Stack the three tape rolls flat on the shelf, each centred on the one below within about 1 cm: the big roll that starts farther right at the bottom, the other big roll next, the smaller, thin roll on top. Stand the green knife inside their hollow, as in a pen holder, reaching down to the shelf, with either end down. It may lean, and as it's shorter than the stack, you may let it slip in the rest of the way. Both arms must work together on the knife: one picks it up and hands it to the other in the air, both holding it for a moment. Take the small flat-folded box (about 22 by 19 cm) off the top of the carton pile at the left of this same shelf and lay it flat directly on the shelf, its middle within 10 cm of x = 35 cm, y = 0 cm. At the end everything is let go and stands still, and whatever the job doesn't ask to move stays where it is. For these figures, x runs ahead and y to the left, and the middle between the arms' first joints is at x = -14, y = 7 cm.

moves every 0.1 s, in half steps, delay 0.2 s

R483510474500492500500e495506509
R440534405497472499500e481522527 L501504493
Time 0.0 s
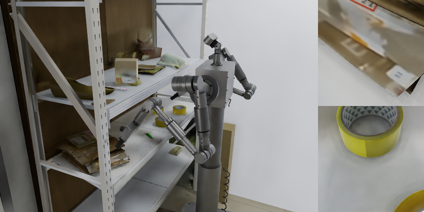C519 R530679802426562528537502593078e667656749 L449679598447582522535497594078e555672551

R406554331497450497500e463538554 L501504493
R405562290499440498500e452542567 L501502497
R431558303506442498500e454534564
R463540366506460498500e467522541
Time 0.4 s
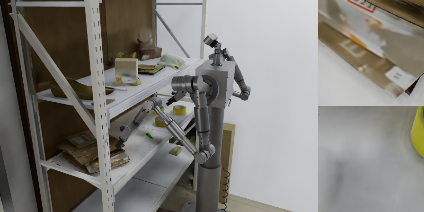C519 R517687778423563508512502599078e663660756 L449679599447582522535497594078e555672551

R486516445502484499500e484510515
R497504488
hold
R499502496
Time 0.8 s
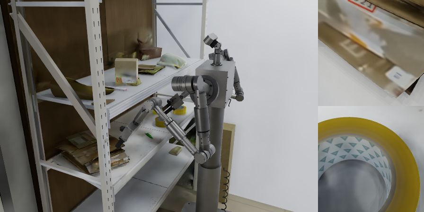C519 R510694755424564492488499599078e657665764 L449679599447582522535497594078e555672551

R499502496
hold
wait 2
R493508503500500500490
R486518508500500500490
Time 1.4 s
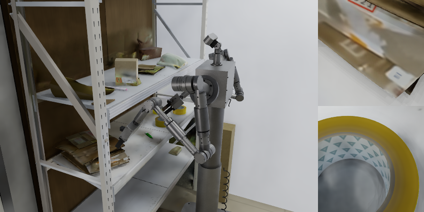C519 R510694756424564492489499599078e657665764 L449679599447582522535497594078e555672551

R481520507
R481520507
R480518508
R480518508
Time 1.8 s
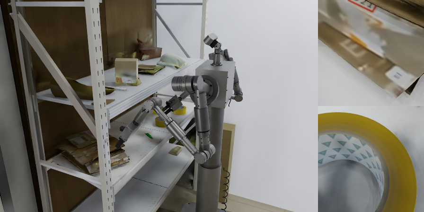C519 R508698757424565492489499599070e655666765 L449679599447582522535497594078e555672551

R482518509
R489524504
R494528502
R496528501
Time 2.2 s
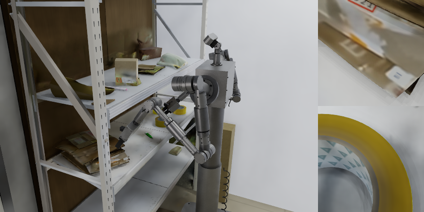C519 R504702759424564492489499599070e652667766 L449679599447582522535497594078e555672551

R498518501
R499518498
R499524498
R500530500
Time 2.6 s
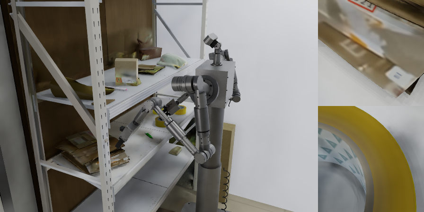C519 R503707759424564492489499599070e652667766 L449679599447582522535497594078e555672551

R500518500
R500506500500500500460
R500500500500500500460
R500498500500500500473
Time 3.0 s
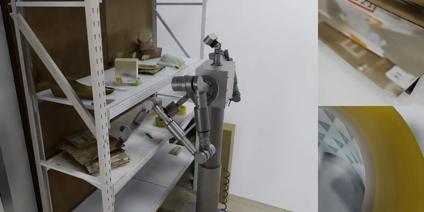C519 R503711759424564492489499599061e652667766 L449679599447582522535497594078e555672551

R500500500500500500490
R499500498500500500492
R499500498500500500492
R500500500500500500492
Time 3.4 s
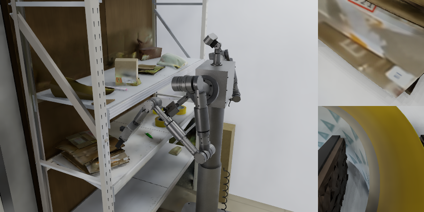C519 R503711759424564492489499599033e652667767 L449679599447582522535497594078e555672551

R500488500
R500476500
R500470500
R500474500
R500474500
R498472501
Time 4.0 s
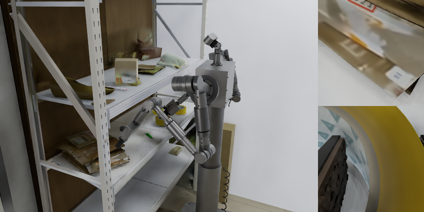C519 R504707759424565492488499599033e652667766 L449679599447582522535497594078e555672551

R497470499
R497474499
R500474500
R500472500
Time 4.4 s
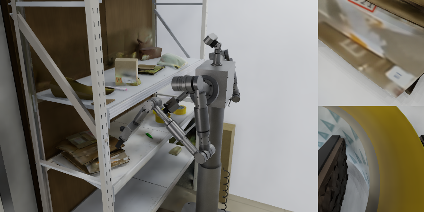C519 R503702759424565492488498599033e651668766 L449679599447582522535497594078e555672551

R499470498
R497474499
R498486501
R500496500
